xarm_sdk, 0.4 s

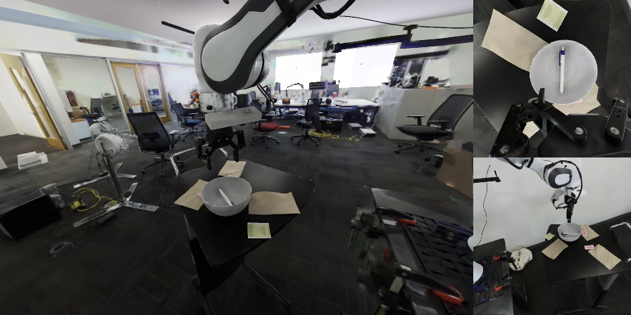R 666 53 161, -1 -1 -100, 59 81 -2, 87. Camera 415 450 401, 42 -81 -42, -90 -44 -5
arm.set_servo_cartesian([666.5, 52.8, 161.1, -179.1, -0.3, 143.8])
arm.set_gripper_position(844)

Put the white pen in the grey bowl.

arm.set_servo_cartesian([665.9, 52.8, 163.1, -179.3, -0.2, 143.8])
arm.set_gripper_position(850)
